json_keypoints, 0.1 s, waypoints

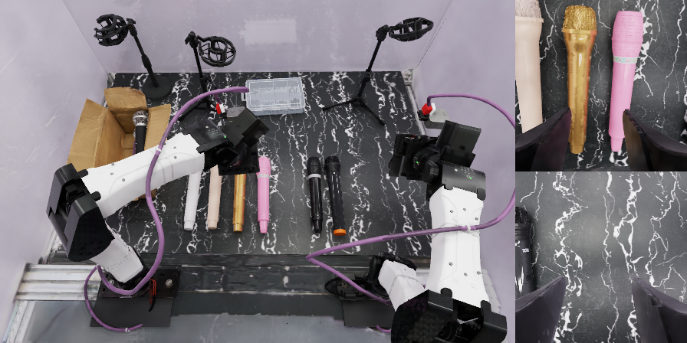R 262 -368 176, 73 -6 -69, -8 -100 -1, 61. L 268 41 148, 53 -7 -84, 5 -99 12, 49. Camera -131 -17 834, 49 2 -87, 1 -100 -2
{"right": {"points": [174.8, -360.8, 258.4, 265.4, -327.1, 176.5, 258.5, -408.2, 175.9]}, "left": {"points": [203.9, 49.3, 249.4, 269.5, 6.7, 152.2, 266.0, 75.1, 144.2]}}

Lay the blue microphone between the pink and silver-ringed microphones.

{"right": {"points": [173.9, -361.7, 258.4, 264.5, -327.5, 176.6, 258.4, -408.7, 176.4]}, "left": {"points": [221.6, 113.7, 269.5, 286.0, 65.0, 174.2, 285.1, 133.4, 163.8]}}
